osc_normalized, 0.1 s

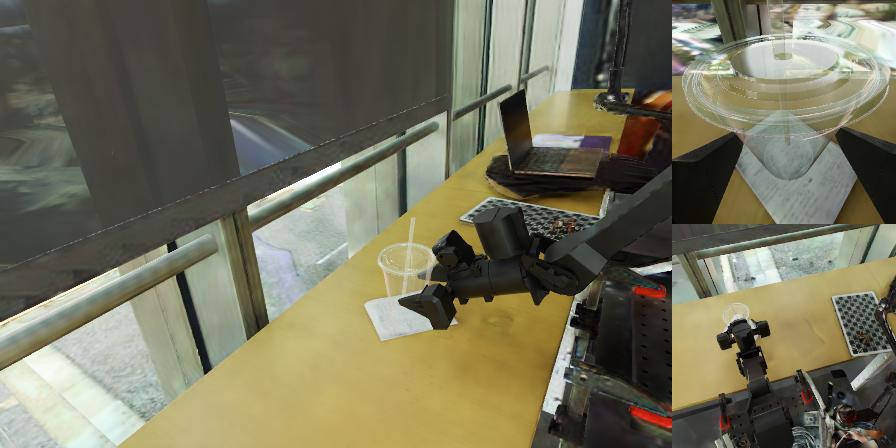R 619 43 61, 92 6 -39, 7 -100 1, 85. Camera 353 596 473, 56 -72 -41, -81 -58 -9

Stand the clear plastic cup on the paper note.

[-0.074, -0.005, 0.057, 0.000, 0.000, 0.000, -0.99]
